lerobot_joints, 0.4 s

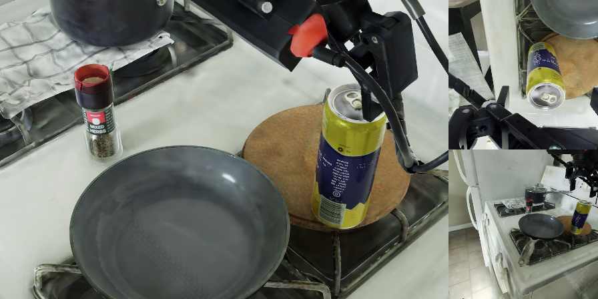R joints -8 8 -6 -98 -1 120 -1, 645 -171 234, 23 -9 -97, 24 97 -3, 88. Camera 234 -371 597, 57 43 -69, 60 -80 0
{"j1.pos": -8.4, "j2.pos": 7.7, "j3.pos": -6.4, "j4.pos": -97.9, "j5.pos": -1.0, "j6.pos": 120.2, "j7.pos": -0.9, "grip.pos": 100}

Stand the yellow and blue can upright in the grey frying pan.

{"j1.pos": -8.8, "j2.pos": 9.9, "j3.pos": -6.4, "j4.pos": -94.8, "j5.pos": 0.8, "j6.pos": 120.1, "j7.pos": -0.6, "grip.pos": 100}
